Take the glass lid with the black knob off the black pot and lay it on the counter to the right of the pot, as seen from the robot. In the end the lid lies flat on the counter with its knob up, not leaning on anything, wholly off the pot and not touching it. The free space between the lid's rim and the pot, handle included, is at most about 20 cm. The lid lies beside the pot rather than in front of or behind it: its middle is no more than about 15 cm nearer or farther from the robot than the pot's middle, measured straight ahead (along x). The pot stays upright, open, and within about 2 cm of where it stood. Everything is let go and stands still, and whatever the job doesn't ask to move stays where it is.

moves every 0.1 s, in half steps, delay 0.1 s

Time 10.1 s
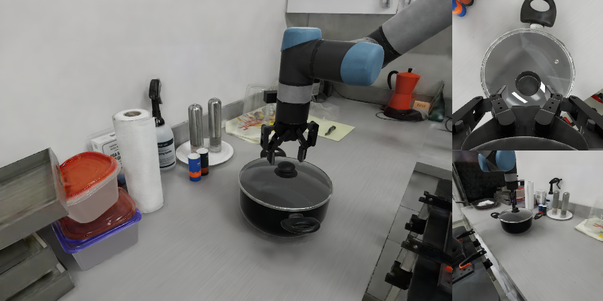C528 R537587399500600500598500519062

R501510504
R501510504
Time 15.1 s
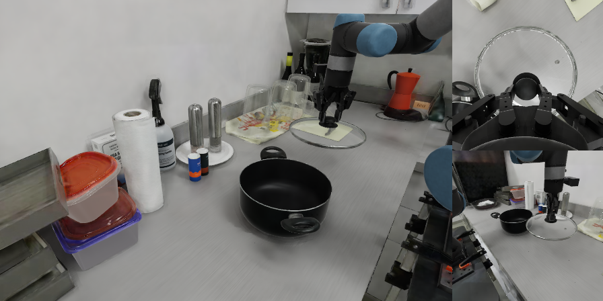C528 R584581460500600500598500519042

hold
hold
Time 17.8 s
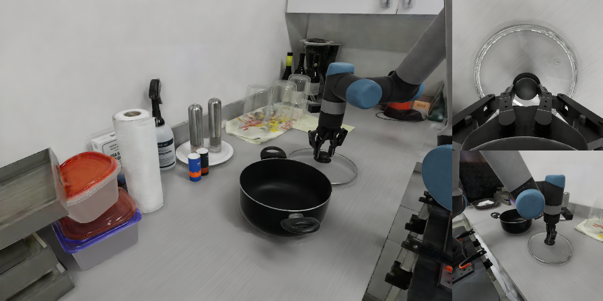C528 R585615460500600500598500519042

hold
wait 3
R500500500500500500540
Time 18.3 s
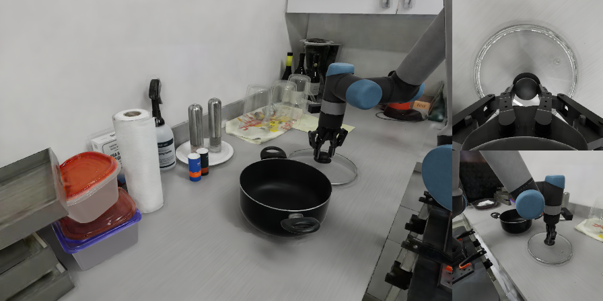C528 R585615460500600500598500519042

R500500500500500500540
R500496500500500500540
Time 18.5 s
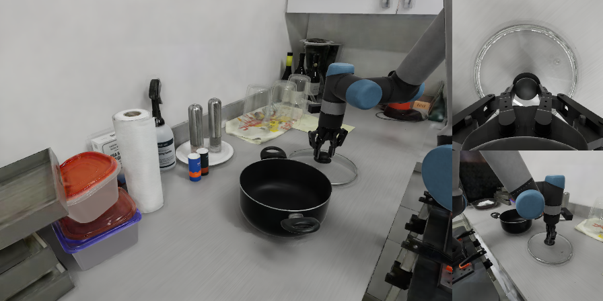C528 R585615460500600500598500519049

R500494500500500500536
R500482500500500500523
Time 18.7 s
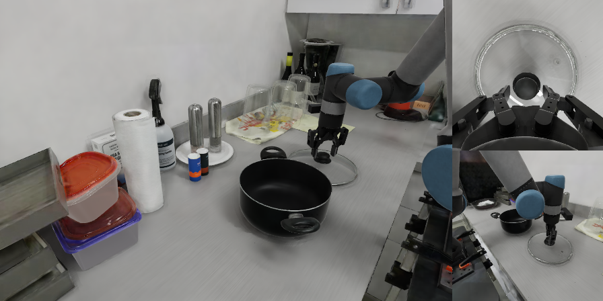C528 R585614459500600499598500519080

R500472500500500500509
R500462502
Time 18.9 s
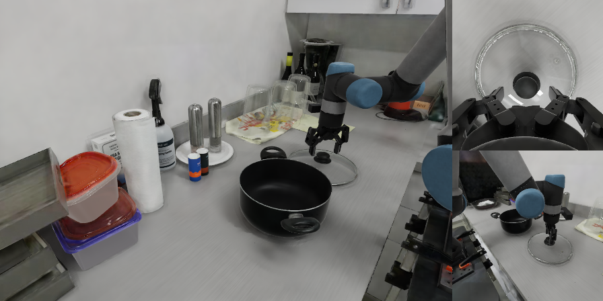C528 R585613459500600499598500519084

R500462502
R499462504
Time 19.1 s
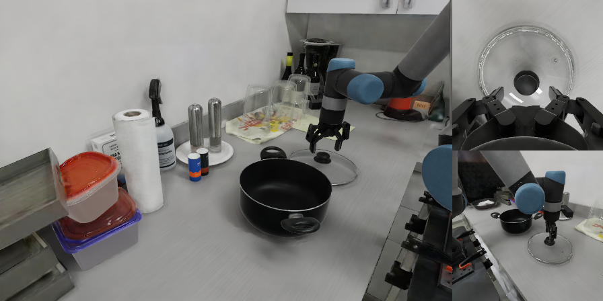C528 R585609459500600499598500519084

R500462502
R499462504
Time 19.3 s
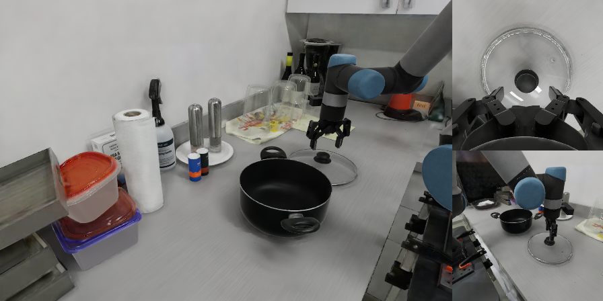C528 R585606459500600499598500519084

R500462502
R499472504
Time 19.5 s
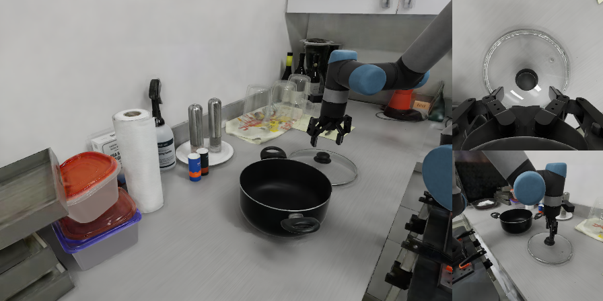C528 R585603459500600499598500519084

R500484502
R500492502
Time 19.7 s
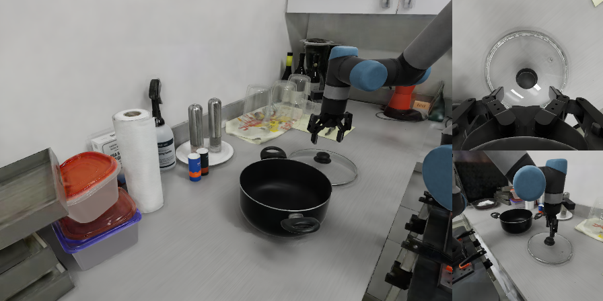C528 R585603459500600499598500519084

R500494502
R500494502
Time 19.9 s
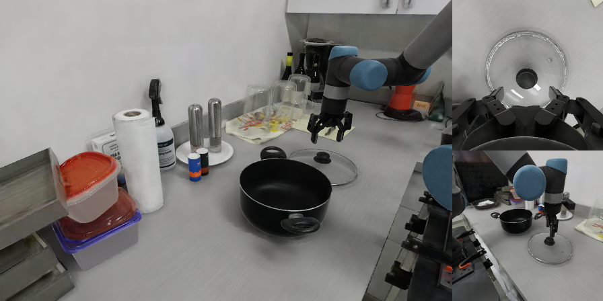C528 R585602459500600499598500519084

R500496502
R500496502
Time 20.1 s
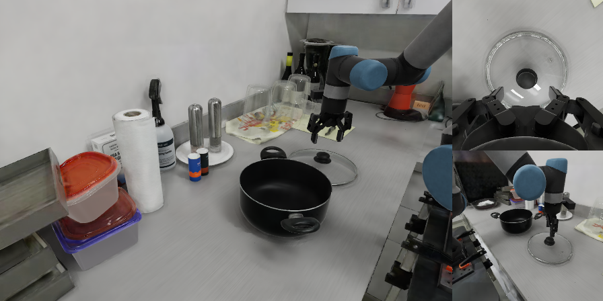C528 R585602459500600499598500519084

hold
hold
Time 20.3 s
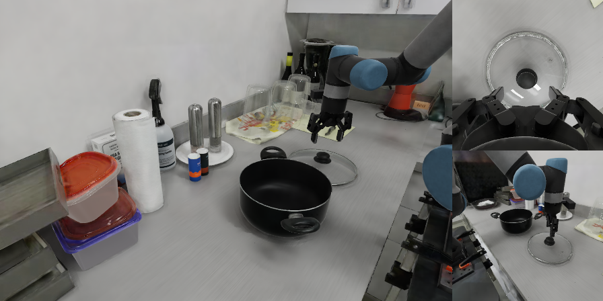C528 R585602460500600499598500519084

hold
hold
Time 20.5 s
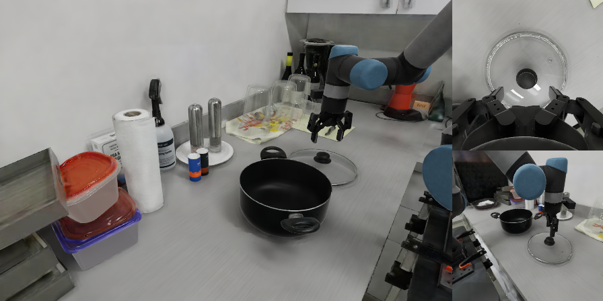C528 R585602460500600499598500519084

hold
hold
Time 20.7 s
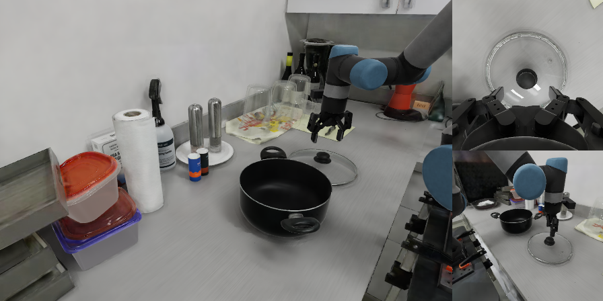C528 R585602460500600499598500519084

hold
hold
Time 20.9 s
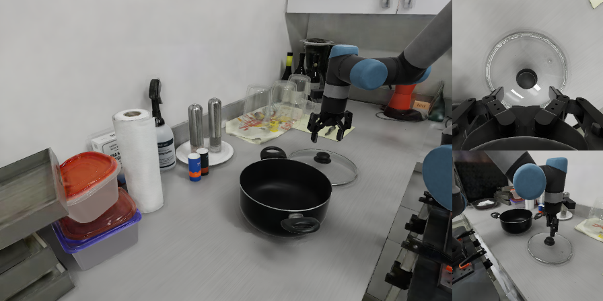C528 R585602460500600499598500519084

done
